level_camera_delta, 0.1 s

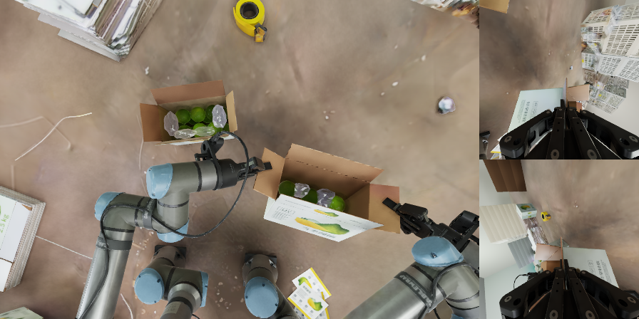R 369 721 -122, -63 55 55, 18 79 -58, 3. L 33 721 -21, 82 55 11, 48 -79 39, 3. Camera 1108, -6 100 0, 100 6 0

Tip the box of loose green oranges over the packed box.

R482498509496498502497 L479498499496496499497
